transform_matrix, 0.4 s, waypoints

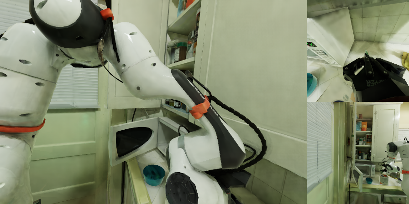R 549 -325 140, 87 -7 -48, -15 -98 -12, 1. Camera 53 -404 503, 71 69 -13, 70 -71 7
matrix: 0.462 -0.146 0.875 0.549 -0.176 -0.982 -0.070 -0.325 0.869 -0.121 -0.479 0.140; gripper: 0.001

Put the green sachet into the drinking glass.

matrix: 0.489 -0.127 0.863 0.551 -0.130 -0.989 -0.072 -0.326 0.862 -0.077 -0.500 0.135; gripper: 0.000
